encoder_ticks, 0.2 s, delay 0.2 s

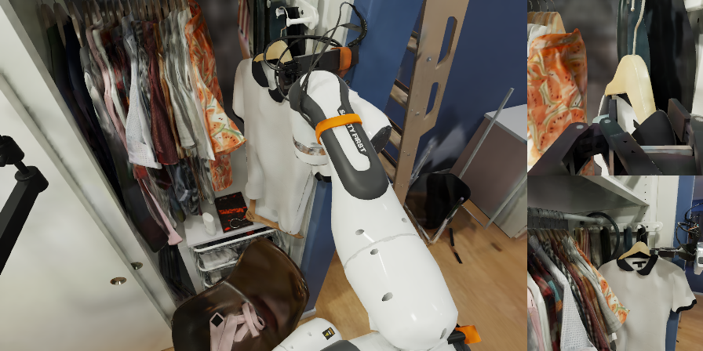R joints 43 -34 -27 -119 67 168 98, 590 59 762, 86 51 -1, 51 -86 1, 52. Camera -144 52 1111, 69 7 -72, 11 -99 0
2537,1662,1735,696,2811,3957,3159,52

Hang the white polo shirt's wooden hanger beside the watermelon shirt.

2582,1695,1704,730,2854,3975,3100,53
